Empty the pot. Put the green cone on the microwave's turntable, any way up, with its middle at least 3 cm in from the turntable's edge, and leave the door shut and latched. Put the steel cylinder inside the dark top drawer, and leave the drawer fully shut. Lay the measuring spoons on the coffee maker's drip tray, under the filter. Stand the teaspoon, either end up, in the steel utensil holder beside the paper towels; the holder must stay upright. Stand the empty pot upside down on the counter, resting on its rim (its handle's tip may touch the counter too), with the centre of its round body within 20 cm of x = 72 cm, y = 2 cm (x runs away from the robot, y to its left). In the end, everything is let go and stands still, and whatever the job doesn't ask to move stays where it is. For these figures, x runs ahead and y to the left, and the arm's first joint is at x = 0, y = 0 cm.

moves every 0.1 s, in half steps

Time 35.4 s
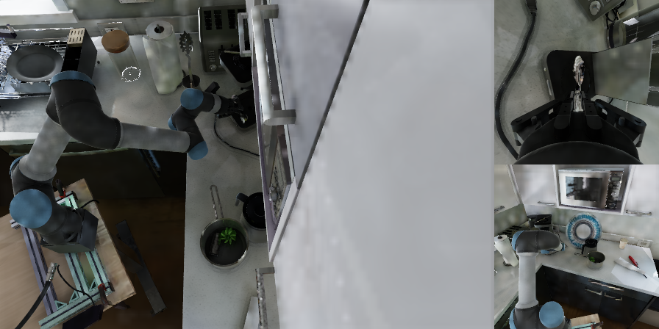C563 R496788467560571537567430524013

R551550550508500486490
R526528527505500493490
R512514513
R504506506
R501504503
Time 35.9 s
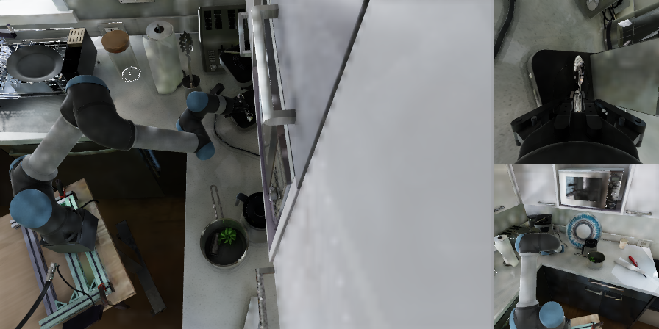C563 R501793472563567538564427522013

hold
hold
hold
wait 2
R500498500500500500532
R500498500500500500532
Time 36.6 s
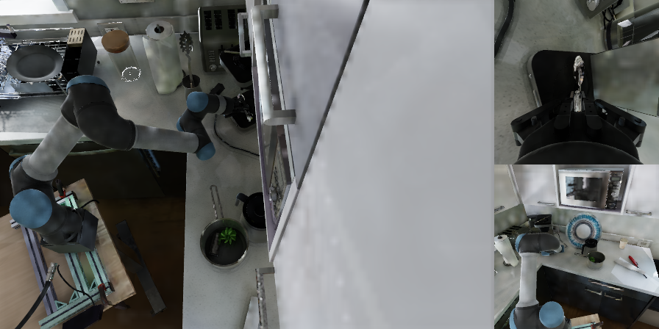C563 R501793472563567539564427522013

R500498500498500499532
R500498500498500499532
R500498500500500500521
R500498500500500500506
R477468487
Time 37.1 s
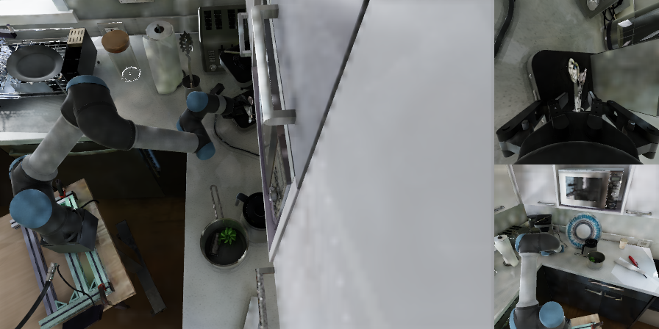C563 R501793472563567538564427522045

R455438474
R434408459
R420388452
R435408457
R454434469
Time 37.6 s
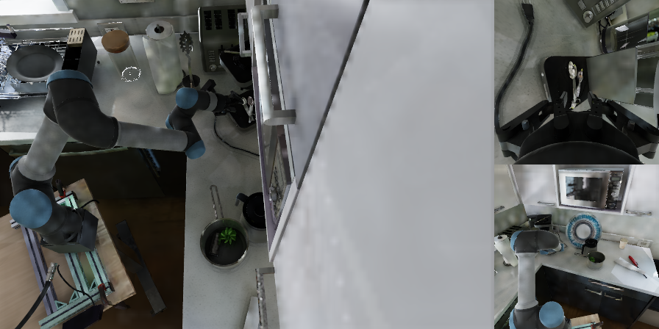C563 R492781467563567538564427523045

R473460481
R487478489
R494488493
R500494496
hold
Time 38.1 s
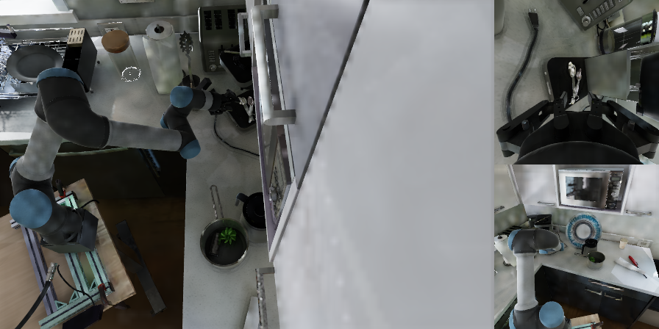C563 R489777465563567538564427522045

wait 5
R501504503
R499504502
R499504502
hold
hold
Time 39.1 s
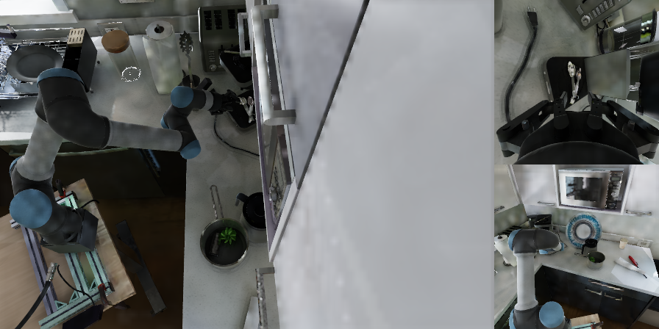C563 R490777465563567539564427522045

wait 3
R502498494
R513494477500502504500
R529486449503502510500
R544474414506504517500
R559458377509506525500
R570442338514510531500
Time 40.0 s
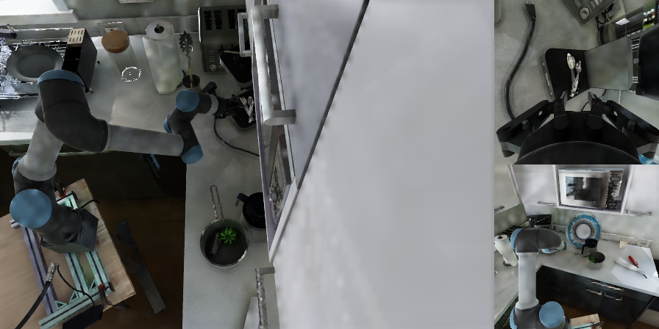C563 R494776457559571539569431520045

R573428303520512536500
R570412272525516540500
R551424316522514532500
R541410297527516534500
R529394277533520537500
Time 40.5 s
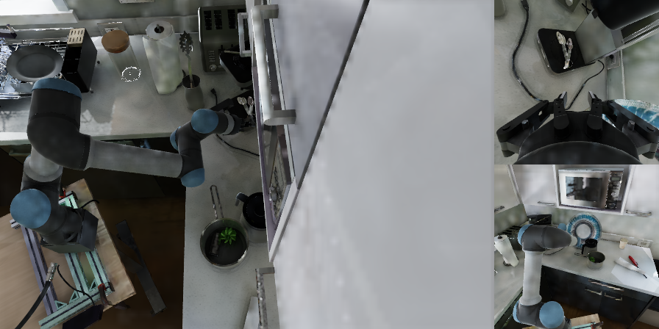C563 R504767427548577543583444508045

R519410320528516528500
R510390293535520531500
R496370275541524531500
R494390317535520525500
R482368295544526524500
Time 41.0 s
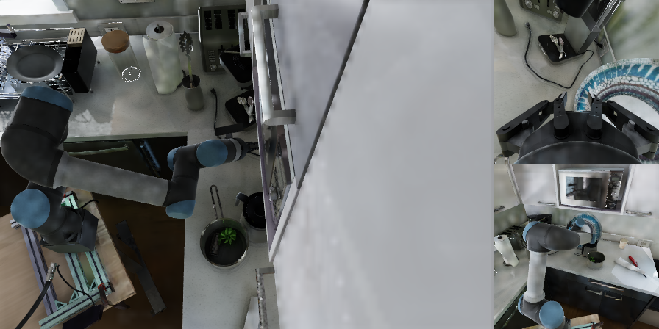C563 R505752397540575552591459490045

R470350282551530524500
R472374324542526519500
R460354306549530517500
R450340300552534514500
R455368341543528510500
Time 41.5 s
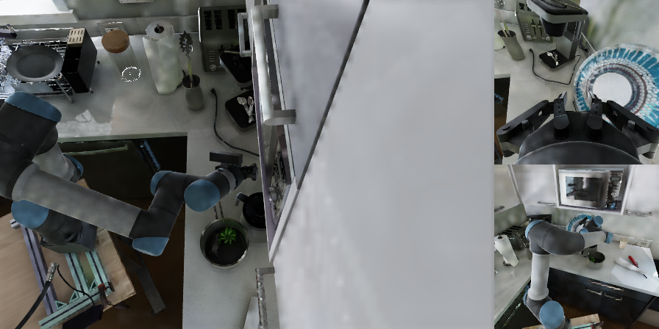C563 R501732368540565564591475468045

R447352329548532508500
R439344326551534507500
R433332319554538504500
R444364358542532502500
R444364364541532499500
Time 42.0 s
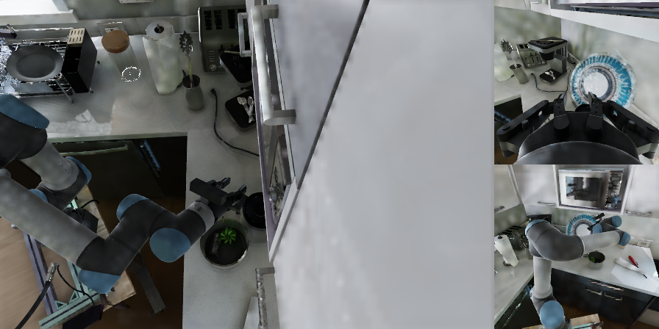C563 R492711343550550571585490448045

R443372377537530498500
R445378384536530497500
R450392399532526495500
R460416422525522497500
R473442449517514496500
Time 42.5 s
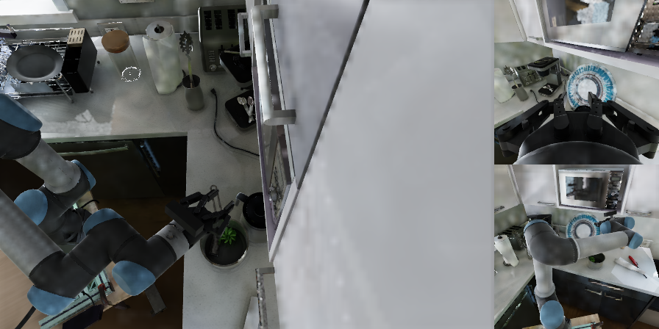C563 R485696327560537571577499436045

R482462469510508497500
R489476485503504497500
R494484493
R495488496
R496490499
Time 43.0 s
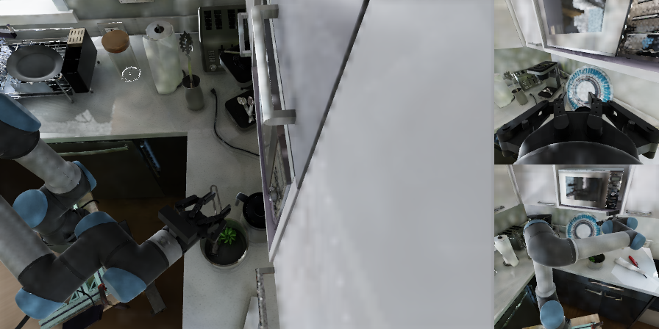C563 R484693324562534571575501434045

R496492499
R498494499
hold
hold
hold
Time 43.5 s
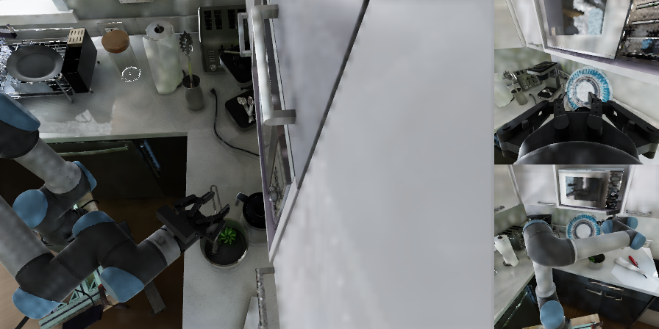C563 R484692324562534570575500434045

hold
hold
R515488500502500501540
R530474499502500501540
R557452497502500501540
R577436496502500501540
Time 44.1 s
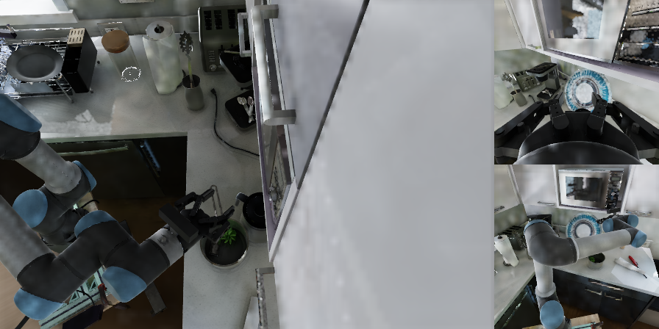C563 R487688324563534570575500434067

R592424495499500502526
R601416494499500502510
R607412495
R610412494
R583434496
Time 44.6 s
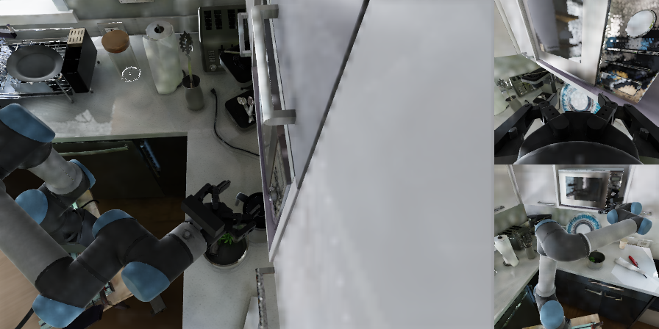C563 R501675323563535570575500433085

R559458497
R535480499
R520494499
R508500501
R502502501
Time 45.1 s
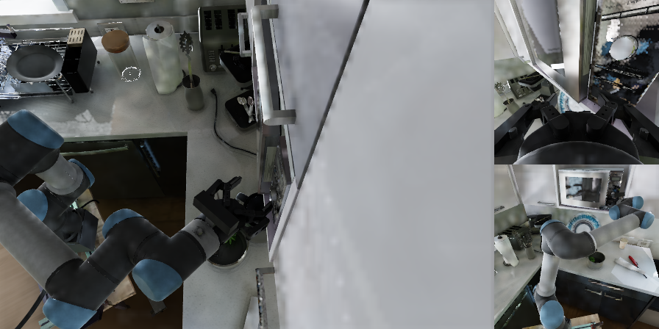C563 R506670322563535570575500433085

R497502501
R493502502
R493500502
R491500501
R491498501
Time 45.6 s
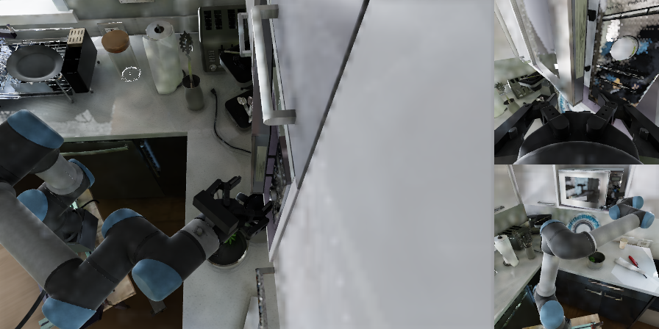C563 R506670323562535570575500434085

R489498500
R489498500
R488498502
R488498502
R488498502
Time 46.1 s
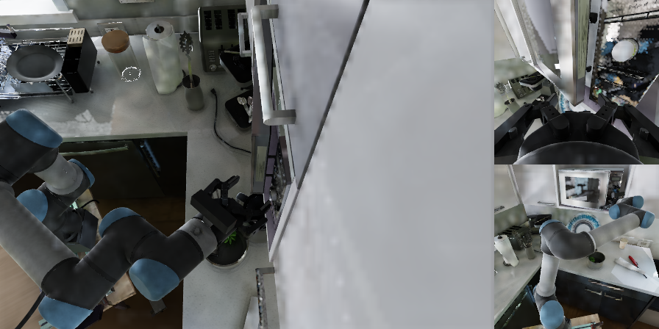C563 R505670323562535570575500434085

R488498502
R488498502
R489500500
R491500501
R494502500
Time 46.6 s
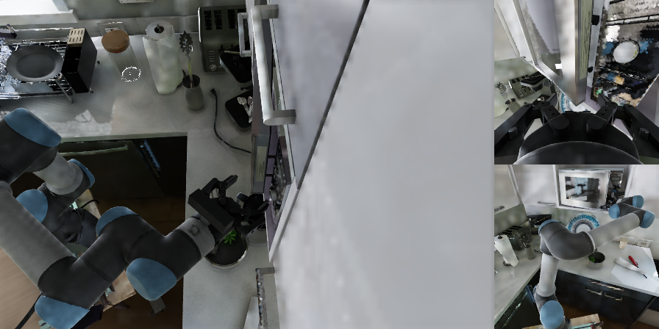C563 R504669323562535570575500434085

R494502500
R496502500
R496502500
hold
hold
hold
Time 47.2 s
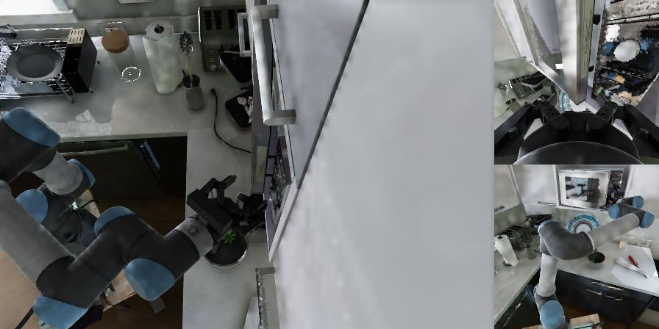C563 R503669323562535570575500434085

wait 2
R502502512
R502508539
R502516567
R501516575
R499514562
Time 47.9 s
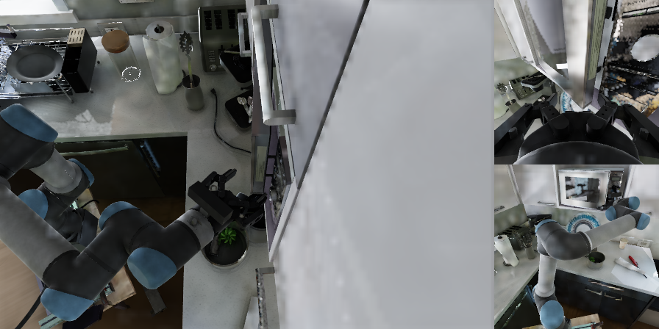C563 R503671328562535570575501433085

R500508545
R500504528
R499502523
R501502526
R501502526
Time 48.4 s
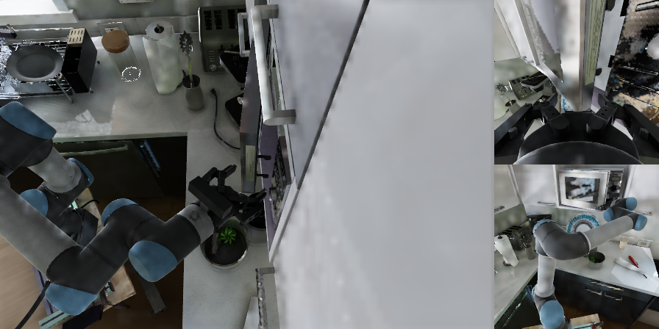C563 R503672331562535570574501433085

R501502520
R500500511
R500500506
R500500504
hold
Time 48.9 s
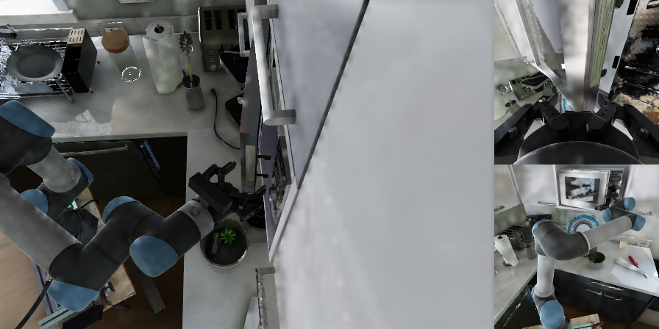C563 R503672333562535570575501433085

hold
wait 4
R488496502
R458486509
R410474523
R355466540
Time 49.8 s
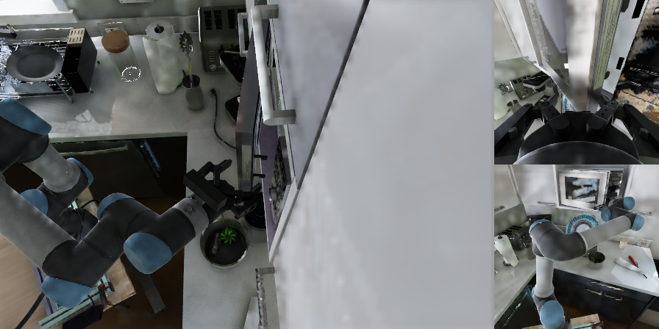C563 R499670334562535570575500434085

R304464563
R263472585
R306482574
R293498591
R290516602
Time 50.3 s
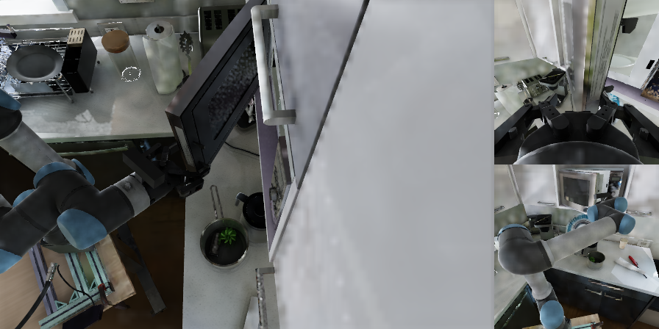C563 R468666345562535570575500434085

R281534614
R288550619
R317556611
R363550586
R411538557
